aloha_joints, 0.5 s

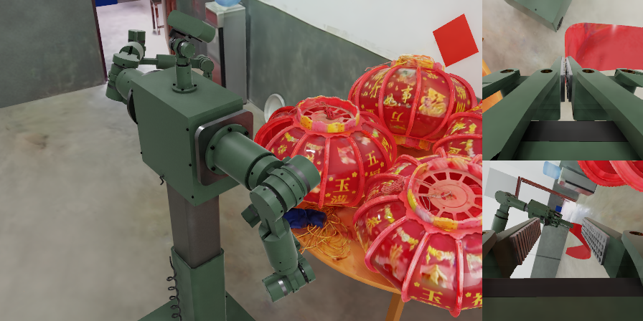R joints 106 -88 16 88 -23 -11 -69, 380 150 329, 40 91 -14, 24 -26 -94, 55. L joints -158 -36 -11 75 -88 -84 -48, 451 480 212, -12 -11 -99, -48 87 -4, 2. Torso joints 315. Base. Head 0 34. Camera -549 -975 1298, 52 64 -56, 77 -64 0
[-2.758, -0.620, -0.188, 1.316, -1.535, -1.469, -0.842, 0.02, 1.851, -1.529, 0.279, 1.540, -0.405, -0.198, -1.206, 0.64, 0.315, 0.000, 0.000, 0.000, 0.001, 0.589]

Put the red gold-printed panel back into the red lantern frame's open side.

[-2.707, -0.584, -0.344, 1.356, -1.513, -1.549, -0.931, 0.00, 1.858, -1.589, 0.285, 1.467, -0.416, -0.188, -1.214, 0.66, 0.315, 0.000, 0.000, 0.000, 0.001, 0.589]
